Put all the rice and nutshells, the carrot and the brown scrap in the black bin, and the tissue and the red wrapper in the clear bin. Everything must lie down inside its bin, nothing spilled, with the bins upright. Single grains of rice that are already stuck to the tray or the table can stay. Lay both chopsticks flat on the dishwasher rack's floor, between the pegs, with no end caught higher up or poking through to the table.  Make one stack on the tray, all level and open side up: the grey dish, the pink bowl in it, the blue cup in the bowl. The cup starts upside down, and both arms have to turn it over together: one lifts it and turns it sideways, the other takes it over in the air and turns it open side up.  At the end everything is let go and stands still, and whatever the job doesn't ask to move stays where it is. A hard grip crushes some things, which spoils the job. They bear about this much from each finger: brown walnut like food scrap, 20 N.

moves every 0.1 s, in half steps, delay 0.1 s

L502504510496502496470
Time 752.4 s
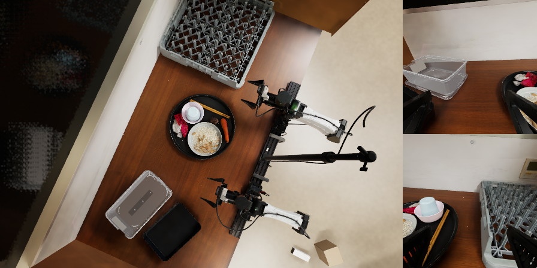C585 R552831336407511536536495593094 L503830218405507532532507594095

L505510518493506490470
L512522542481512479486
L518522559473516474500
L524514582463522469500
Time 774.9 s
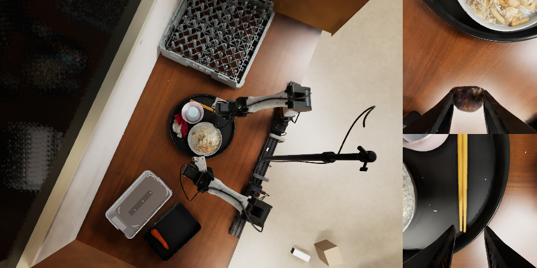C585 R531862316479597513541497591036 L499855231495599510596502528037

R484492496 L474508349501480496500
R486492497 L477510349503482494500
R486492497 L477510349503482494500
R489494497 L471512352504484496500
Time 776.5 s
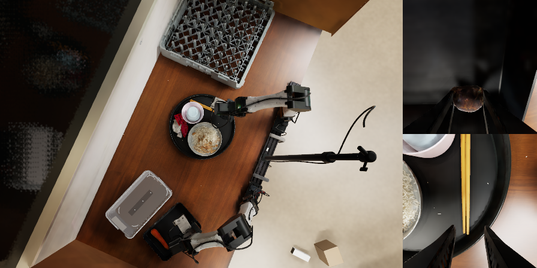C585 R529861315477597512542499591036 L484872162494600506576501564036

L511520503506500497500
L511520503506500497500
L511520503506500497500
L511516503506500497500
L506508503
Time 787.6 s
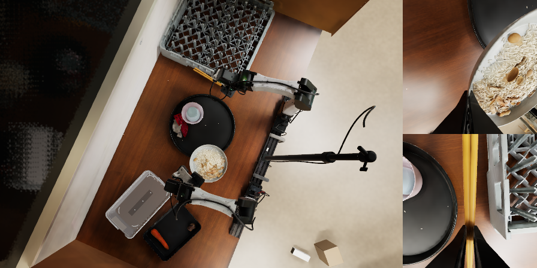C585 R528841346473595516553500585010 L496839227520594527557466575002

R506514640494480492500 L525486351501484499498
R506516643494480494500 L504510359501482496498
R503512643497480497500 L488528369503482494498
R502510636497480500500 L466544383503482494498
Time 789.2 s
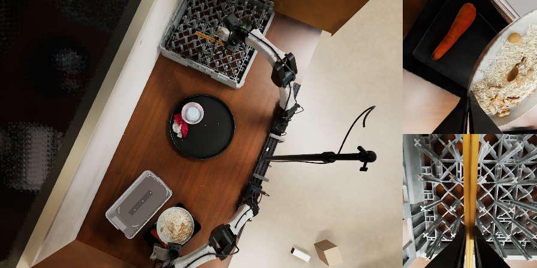C585 R532843397477597512542499591010 L464848146489597519515482597002

R500506500 L466484420482486516498
L479484444487490513498
L484484459490492510498
L493490476494494506498
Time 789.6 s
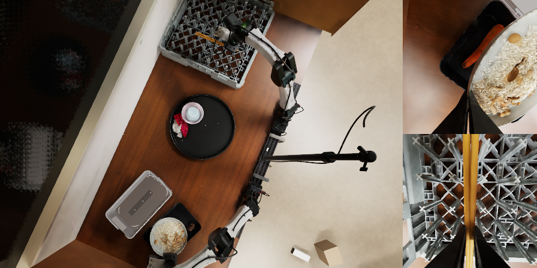C585 R532844397477597510542501591010 L458846134479597510511492599002

L497494483496496504498
L500498489
L501498490
L503498491
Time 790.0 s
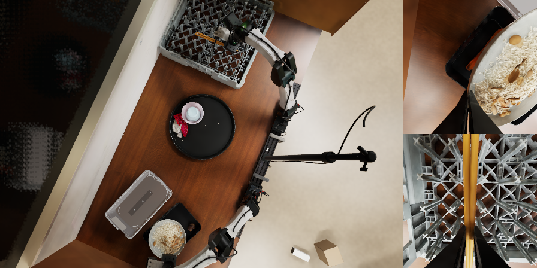C585 R532844397477597510542501591010 L457845133478597509511494599002

L504498490
L504498493
L503500494
hold
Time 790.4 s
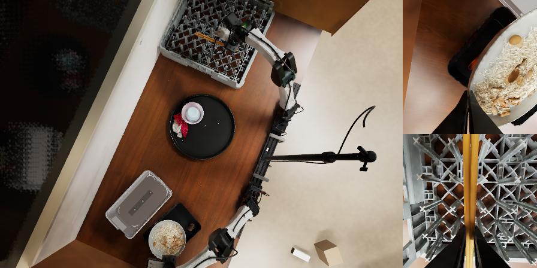C585 R532844397477597510542501591010 L457845132477597508509494599002

hold
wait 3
R503508497500500497500 L500496500496500501498
R503518494499502496500 L499492499493500504498
R506534491496502490500 L494476497483500514498
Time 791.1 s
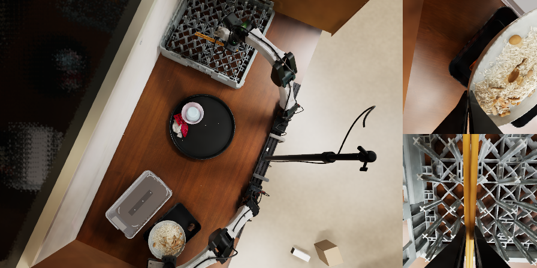C585 R532844397477597510542501591010 L457847131477597507509495599002

R507550487494502486500 L491454494475500523498
R507562487493502482500 L494426497467500532498
R507566487491502480500 L496414501461500535498
R507564487493502479500 L504420507460502536498
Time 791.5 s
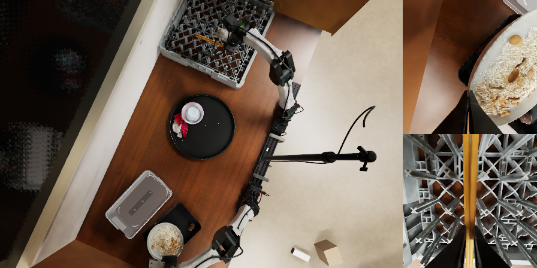C585 R533849398481598507542501591010 L455845129465593494507509599002

R503558486493502479500 L510434513459502533498
R498544487495500482500 L517446522461502529498
R494534492497500486500 L522448527461502529498
R494520494500500489500 L524450529459502527498
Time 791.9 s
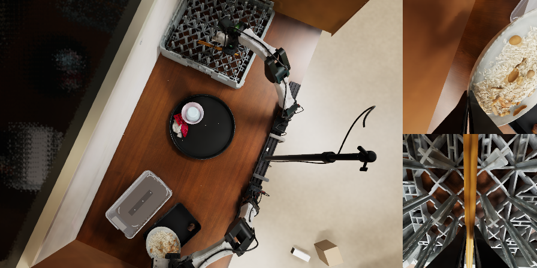C585 R535859396491600501543503590010 L456837129444578472501534594002

R494512494503500491500 L526452528458502529498
R493506496503500494500 L526458528461502526498
R493502493 L524466527465502522498
R493502493 L522472524468500519498
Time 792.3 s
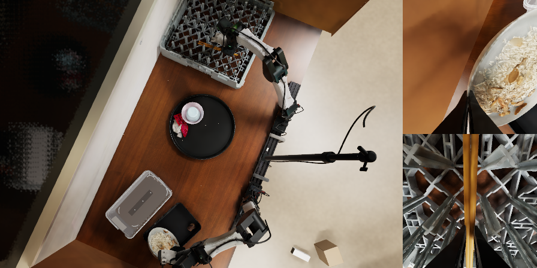C585 R534861397493600501543502590010 L459833133433562460495550587002

R494502492 L519470524471500519498
R494502492 L519472524472500517498
R496502493 L519472524472500517498
R499502496 L519472524472500517498
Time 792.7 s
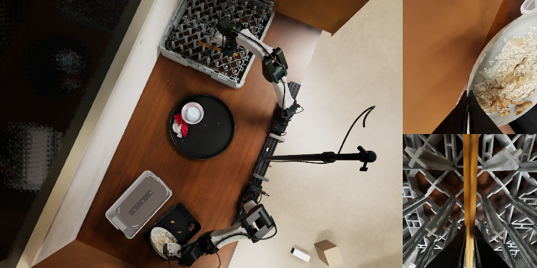C585 R534861396494600502542501591010 L463832136426548453489560579002

L519474524473498516498
L517472522473498516498
L517470522473498516498
L520474522473498516498
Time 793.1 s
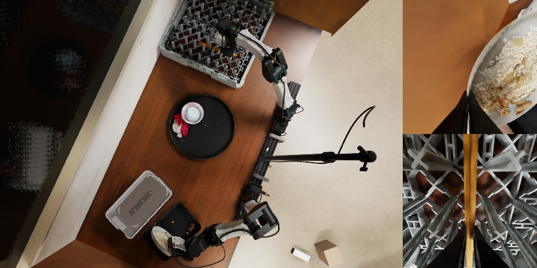C585 R534861396495600502543500590010 L465830140422535448483568572002

L522478524472498517498
L523488528471498516498
L527500532469498515498
L527506532469496515498
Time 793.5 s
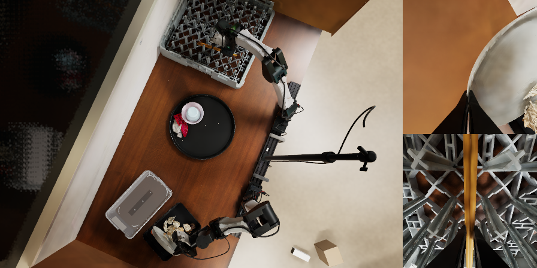C585 R534861396495600502543500590010 L468827145418515445473574561002

L524516527472496512498
L520510520476494507498
L519492515479494510498
L510488510486494506498
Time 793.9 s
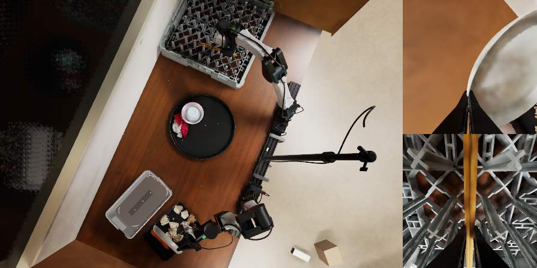C585 R534861396495600502543500590010 L472824149417494444462578550002

L503502503493494499498
L500514500497496494498
L500512500497496494498
L501510501497496494498
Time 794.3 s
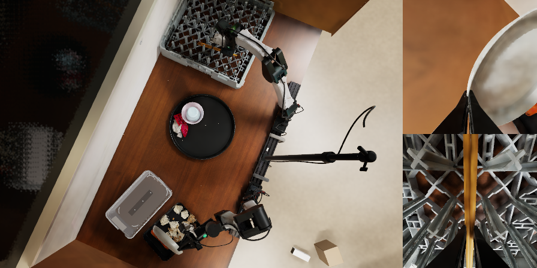C585 R534861396495600502543500590010 L473822150418490444459579546002

L501508501499496496498
L500508500
L500506500
hold
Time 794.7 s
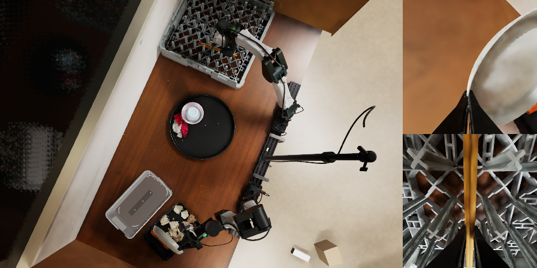C585 R534861396495600502543500590010 L473823150418491443459580545002

hold
hold
hold
hold
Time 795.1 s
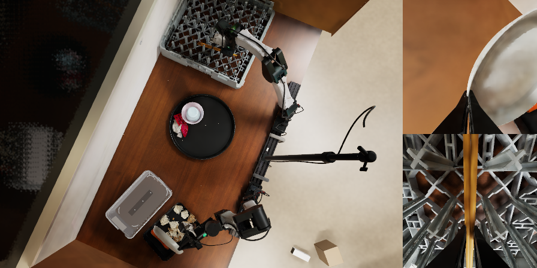C585 R534861396495600502543500590010 L473823150419491442460580545002

R500500500500500500509 L502464507499504507498
R500500500500500500509 L503428514496506516498
R499484501501500501506 L509396534499512518498
R496468504503500503500 L513378549505518518498
